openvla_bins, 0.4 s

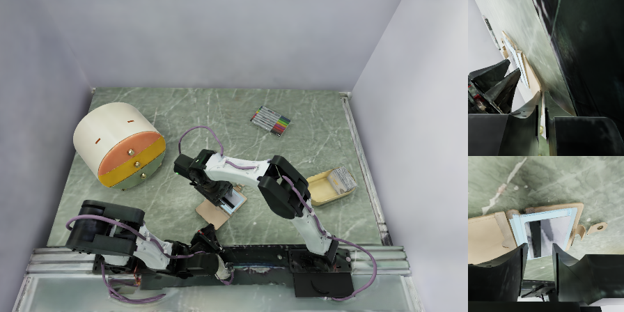R -33 144 990, 14 35 93, 64 -74 19, 34. L -74 243 947, 52 -26 81, -40 77 50, 4. Camera 948, 4 -52 -85

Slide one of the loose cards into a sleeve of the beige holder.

129 114 115 107 112 136 98 128 128 128 128 128 128 0
